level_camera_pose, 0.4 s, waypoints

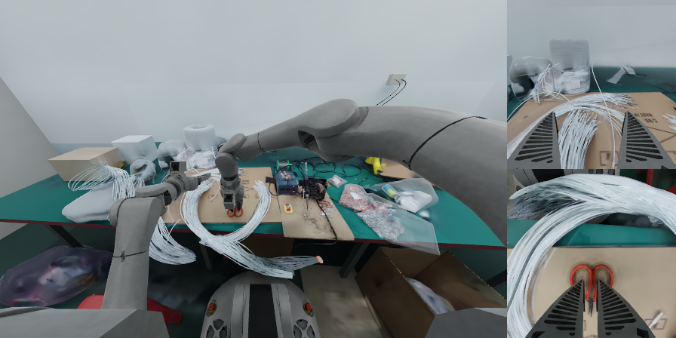R -96 536 520, 0 97 22, -100 0 0, 22. L -293 393 618, 0 35 94, 100 0 0, 118. Base. Camera 573, 0 50 86, 100 1 0
R476634380500597522400500500022 L427598405500535594600500500118 B500500500

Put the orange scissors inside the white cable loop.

R477630378500597523400500499021 L427598405499535594600501501118
